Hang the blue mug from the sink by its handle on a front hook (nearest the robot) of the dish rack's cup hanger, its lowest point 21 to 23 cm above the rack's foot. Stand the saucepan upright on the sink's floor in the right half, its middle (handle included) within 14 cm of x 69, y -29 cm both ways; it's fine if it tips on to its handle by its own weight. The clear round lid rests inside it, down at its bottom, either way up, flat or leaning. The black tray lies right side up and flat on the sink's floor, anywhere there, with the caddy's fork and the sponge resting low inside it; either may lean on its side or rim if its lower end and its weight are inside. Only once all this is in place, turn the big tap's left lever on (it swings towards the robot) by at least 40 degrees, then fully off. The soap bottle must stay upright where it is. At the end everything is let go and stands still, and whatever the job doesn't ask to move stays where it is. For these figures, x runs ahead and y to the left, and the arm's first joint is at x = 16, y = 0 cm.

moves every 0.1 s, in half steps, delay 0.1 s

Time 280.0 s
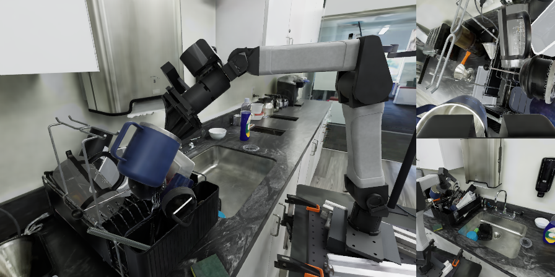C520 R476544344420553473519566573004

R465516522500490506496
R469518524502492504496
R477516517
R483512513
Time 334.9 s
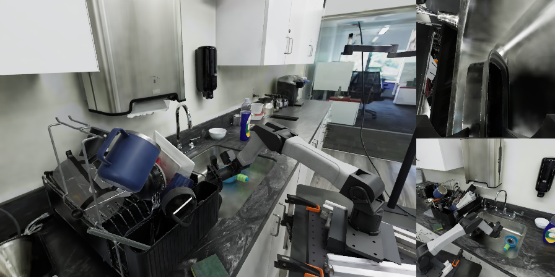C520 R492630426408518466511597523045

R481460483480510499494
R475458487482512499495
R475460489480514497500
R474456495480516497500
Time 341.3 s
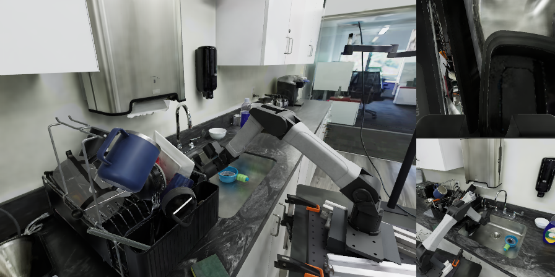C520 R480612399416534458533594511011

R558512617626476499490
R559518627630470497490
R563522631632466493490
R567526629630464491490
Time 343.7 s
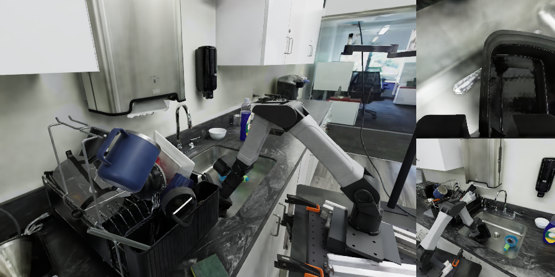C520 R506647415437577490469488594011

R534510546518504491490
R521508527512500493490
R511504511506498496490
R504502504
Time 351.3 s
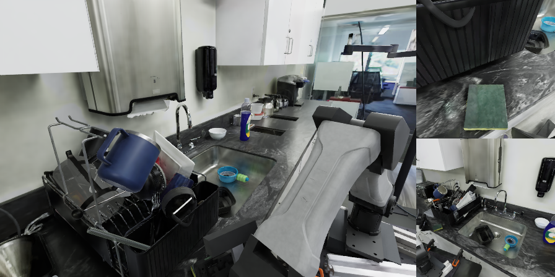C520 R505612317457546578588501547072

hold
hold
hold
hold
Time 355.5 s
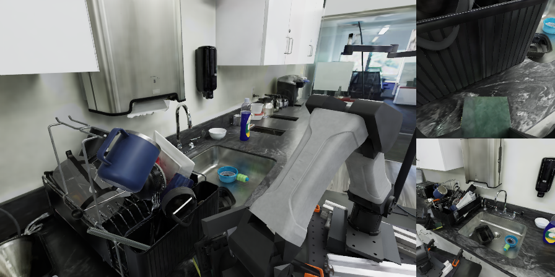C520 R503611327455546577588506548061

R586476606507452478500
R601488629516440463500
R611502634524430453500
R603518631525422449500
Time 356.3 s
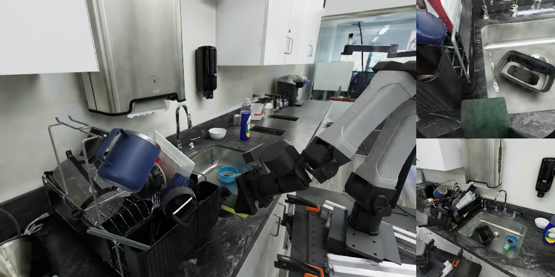C520 R523598368429550550560506580062

R527544587504406470500
R510542582501404478500
R490532583497404486500
R472526584498410494500
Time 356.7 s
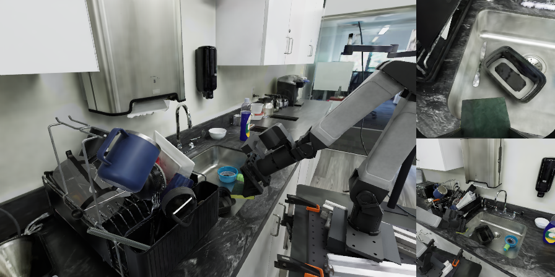C520 R531603392428563529536499593062

R464528584498416500500
R458542584500426504500
R454554586502434506500
R446572583502444506500
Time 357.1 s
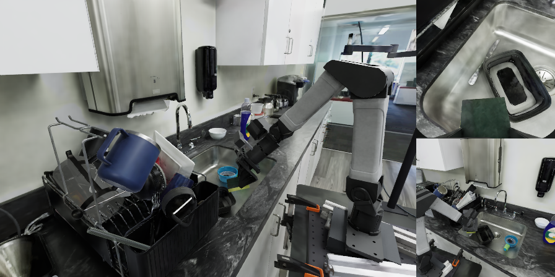C520 R527608410426567501504503600062

R442584581502452506500
R442592577502460504500
R444598575500466502500
R453590565500470502500
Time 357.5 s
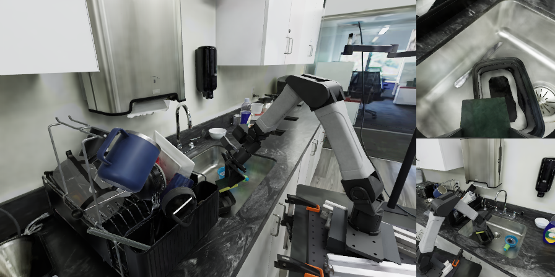C520 R517619426428567485484504599062

R461584554500474504500
R476566533500480504500
R485556521500486504500
R498544502496490502500
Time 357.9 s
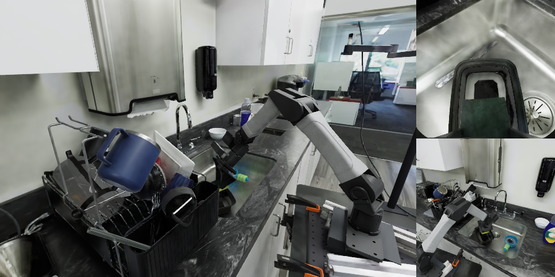C520 R510627436429567479474502596062

R504540496496492500500
R507538490494494500500
R509540489494496500500
R509540487494496498500
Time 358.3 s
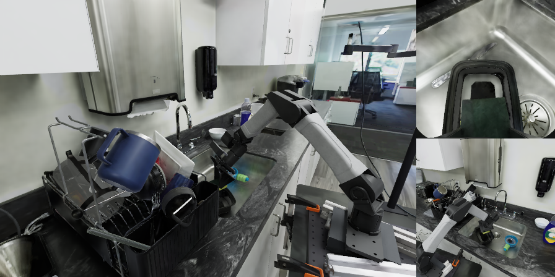C520 R509627438429567478472501596062

R509540489494496498500
R510534491494498498500
R506520496
hold
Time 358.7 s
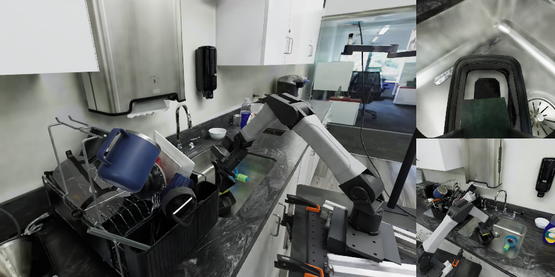C520 R510632436430567476471504596062

R496498500
hold
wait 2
R492510498
R488524497
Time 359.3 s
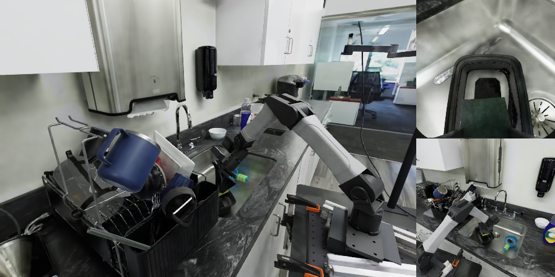C520 R510633436430567475471504595062

R484542491
R485556483
R487558481
R489554481496500496500
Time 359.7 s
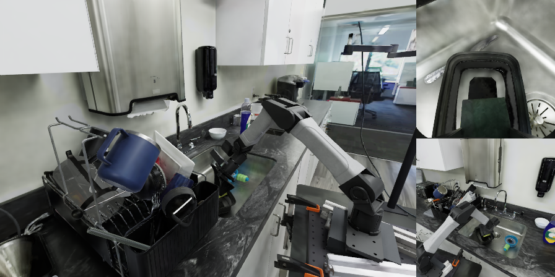C520 R509639438428566477471502596062

R489548485
R491546488
R493538488
R493534486
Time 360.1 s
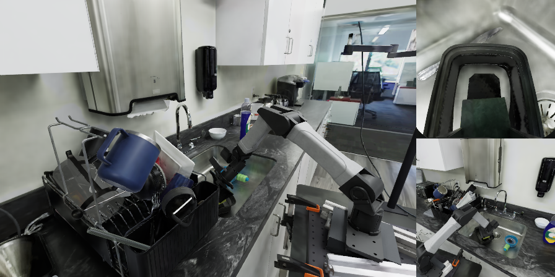C520 R508646437428566476470502595062

R493522486
R493512488
R493504490
R493504490
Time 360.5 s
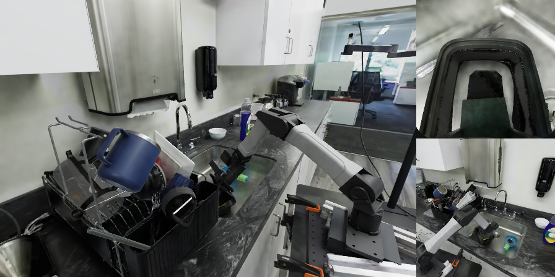C520 R508649437429566476470502595062

R493504490
R495504490
R498504494
R502504498
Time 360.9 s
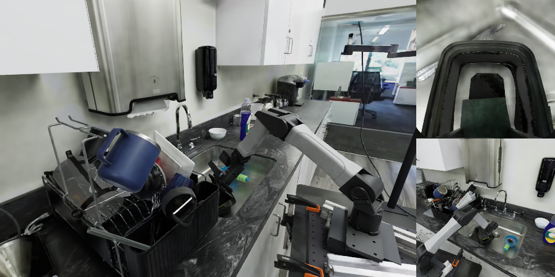C520 R507649435429566475470503595062

R504504500
R504504500
hold
hold
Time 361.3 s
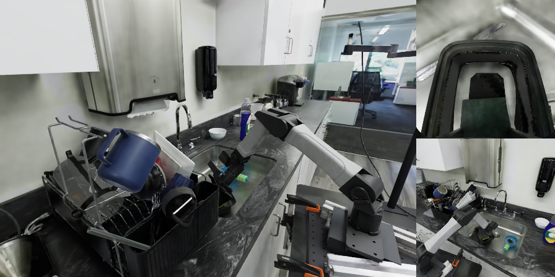C520 R507650435429566476471503596062

hold
R502500500500500500512
R502500500500500500512
R502500500500500500506
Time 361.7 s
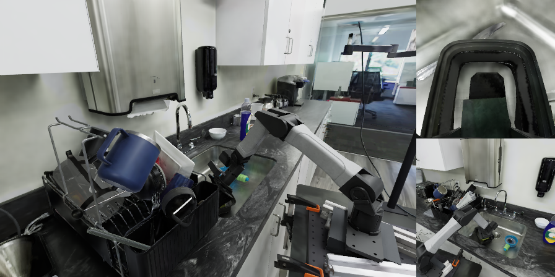C520 R507650435429567476471503596072

hold
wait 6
R502484502
R500468502
R504436504
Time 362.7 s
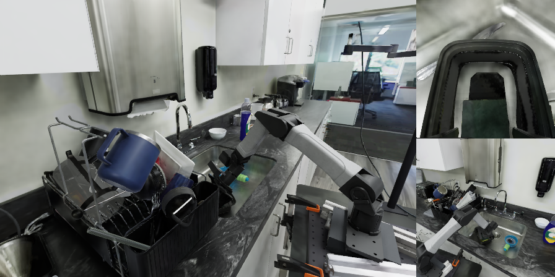C520 R507650435430567476471504596074

R502404508
R502366504504508506500
R504344498506518508500
R515342471498538506500
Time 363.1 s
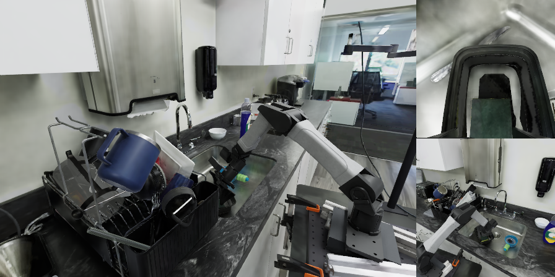C520 R509641432431567474472507596074

R521354449492556502500
R532366428482568499500
R532374414476574497500
R529376412474574499500
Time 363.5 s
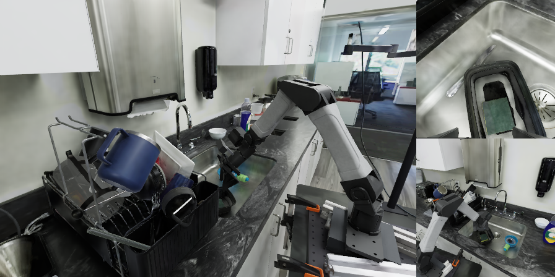C520 R514619424425565493496507600074

R528376416474574499500
R520378419472570499500
R514382417470564502500
R504388414466556502490
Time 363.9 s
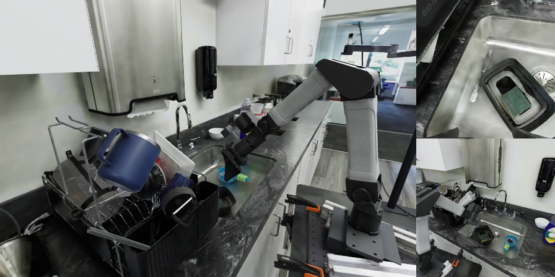C520 R517600409426567510529518594074

R499394410462548502490
R485394409460538506490
R467380414461532512493
R452364416461526518488
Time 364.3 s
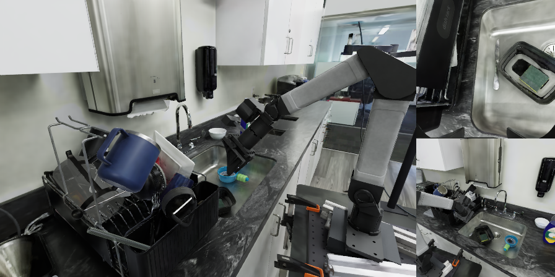C520 R519587391432572510548534581055

R447358411459522518494
R447362405457518518488
R449368399455516518495
R444380395455518516488
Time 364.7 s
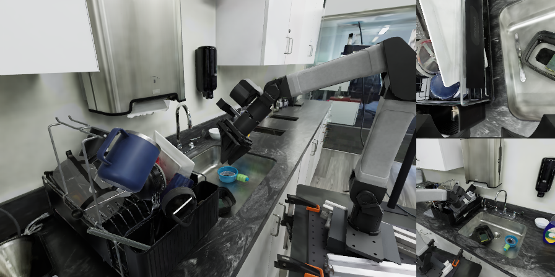C520 R511570377430572502554551567039

R442390393455520512495
R432412395456522504500
R423434400460526498500
R411474408463530488500
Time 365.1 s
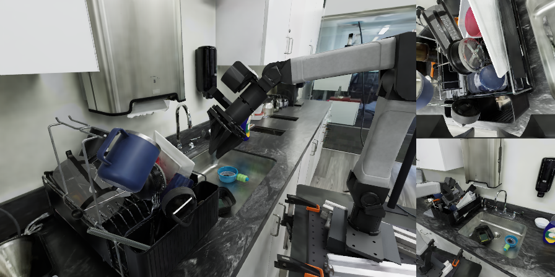C520 R501556360427568493556565551031

R408502417469534482500
R414516434475532483500
R423518450481528487500
R436520471490522495500
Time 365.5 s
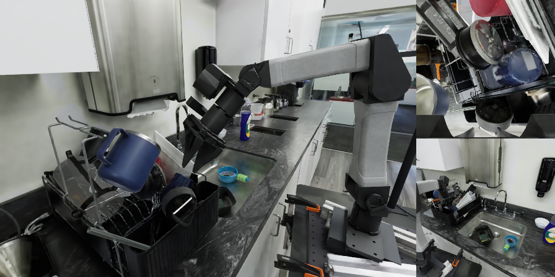C520 R487559345433574490567565535031

R443522481494514500500
R457516488498510502500
R469508490498506502500
R480490491498504504500
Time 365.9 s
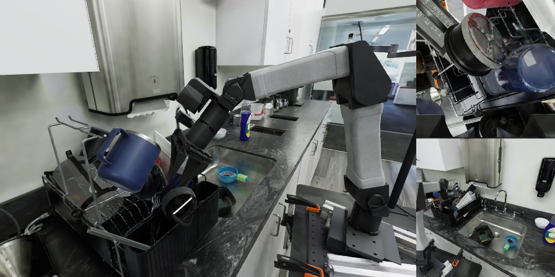C520 R479566342436576492572564528031

R484480495498502506500
R488476495500502508500
R488478495500500506500
R492480494
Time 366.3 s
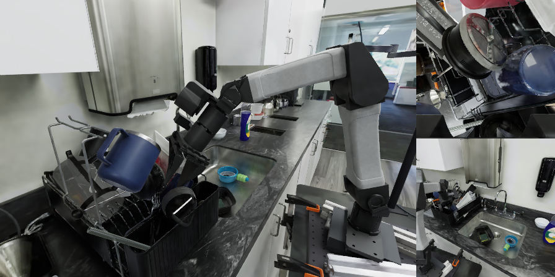C520 R478566342435576493572564527031

R492480492
R496484494
R500492496
hold
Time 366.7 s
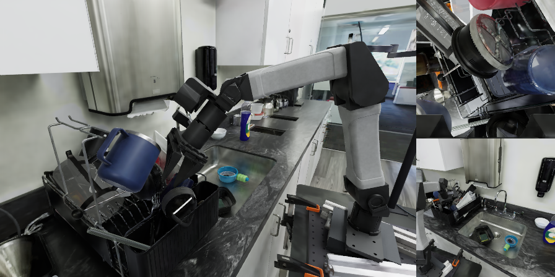C520 R476564341434575492570565528031

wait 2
R492506498
R484514497
R476526493
R470536494
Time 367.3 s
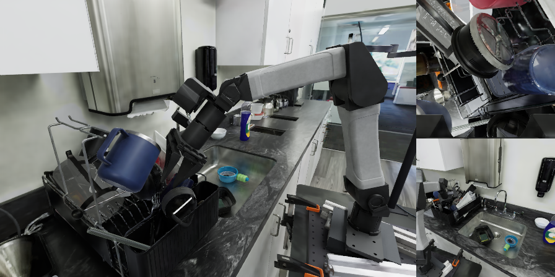C520 R475565341434575492571565527031

R474536493
R476530493
R478524495
R478520495
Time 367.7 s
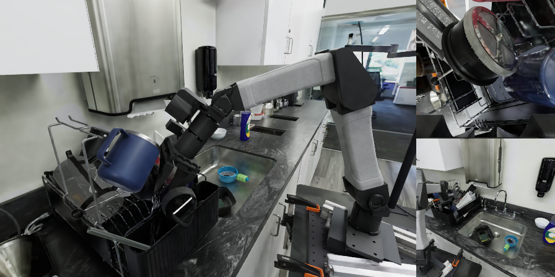C520 R472570339435575492571565527031

R480520495
R482520495
R486514497
R490508499
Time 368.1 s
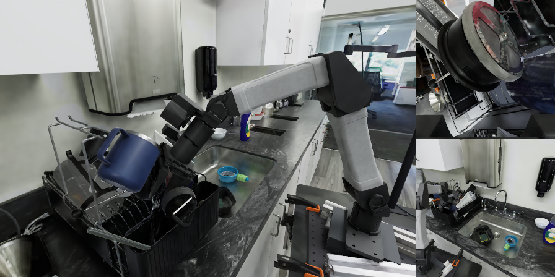C520 R469573338435575492571565527031

R494504500
R494504500
R494504500
R496506500
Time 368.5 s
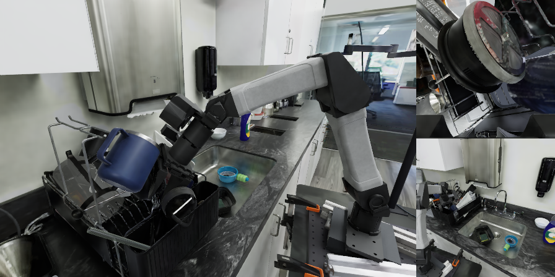C520 R468573338434575492571565527031

R498504500
hold
hold
R500498500500500502495
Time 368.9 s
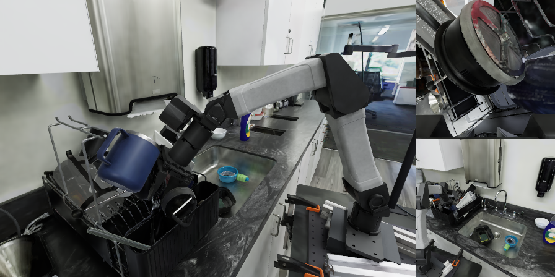C520 R468574338434575492571565527031

R500498500500500502495
R502500500500500500490
R504502500500500498490
R504502500500500498490
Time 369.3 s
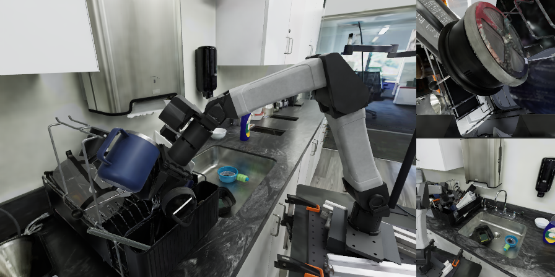C520 R468574339433574492570566527020

R504502500500500500490
R504502500500500500491
R504504498500500498495
R504504500500500498495
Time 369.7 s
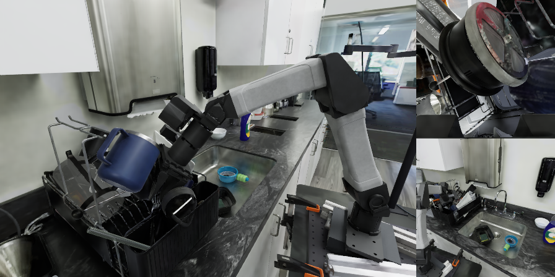C520 R468574339433574493570566527018

R504502500500500498495
R504502498500500498505
R504502498
R504502498
R504502500
R504502498
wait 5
R505492510496500502500
R505482520494500502500
R508470534490500505500
